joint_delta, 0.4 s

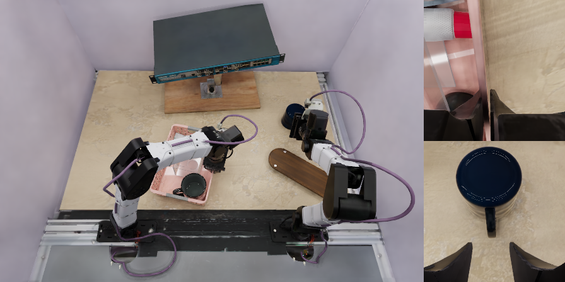R joints -7 82 39 9 0 0, 384 -346 88, 81 -9 -58, -11 -99 0, 42. L joints -56 111 84 -53 -11 -40, 216 -3 65, 24 -4 -97, -27 -96 -2, 7. Camera -160 17 970, 48 -1 -88, 0 -100 1

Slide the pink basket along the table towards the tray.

R500491491487501498499 L509479467555563767493
